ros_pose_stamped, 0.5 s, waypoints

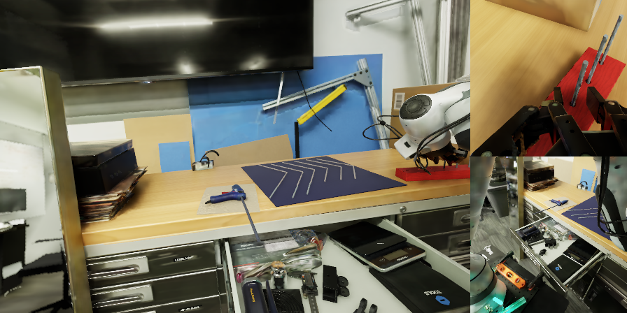R 544 -533 57, 20 -79 -57, -97 -25 1, 28. Camera 73 357 298, 92 -31 -23, -33 -94 -7
pose: {position: {x: 0.5444, y: -0.5326, z: 0.0566}, orientation: {x: 0.702, y: -0.543, z: 0.363, w: 0.286}}
gripper: {position: 0.0280}

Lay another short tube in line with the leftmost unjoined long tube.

pose: {position: {x: 0.5431, y: -0.5325, z: 0.0576}, orientation: {x: 0.700, y: -0.546, z: 0.361, w: 0.286}}
gripper: {position: 0.0000}
